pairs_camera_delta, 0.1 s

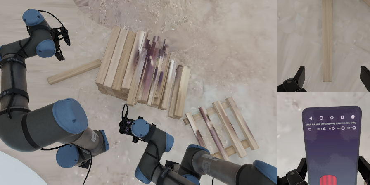R -10 224 993, -5 25 97, 25 -93 26, 80. L -461 -234 993, -5 25 97, 40 89 -21, 87. Camera 1233, 5 -25 -97

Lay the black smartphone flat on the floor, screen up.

R: position x=+1 y=+22 z=+70 rotation rx=+0.1 ry=-0.6 rz=-2.4 grip=-41 | L: position x=+0 y=+0 z=+0 rotation rx=-0.1 ry=+0.1 rz=+0.0 grip=+1
